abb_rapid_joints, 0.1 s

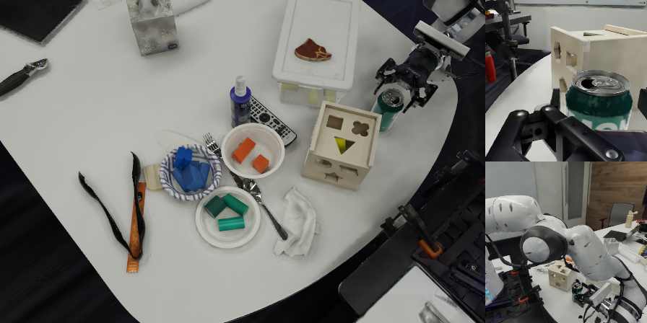R joints -40 82 -5 -66 44 68 16, 426 -149 102, -16 98 -8, 99 16 2, 80. Camera 219 508 918, 34 -30 -89, -65 -76 0
MoveAbsJ [-40.1,81.6,-5.0,-65.9,44.1,67.8,16.5], vmax, fine, tool0;
g_MoveTo 79.9;

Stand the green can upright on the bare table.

MoveAbsJ [-41.4,77.3,-5.8,-66.2,43.3,64.3,18.2], vmax, fine, tool0;
g_MoveTo 79.7;
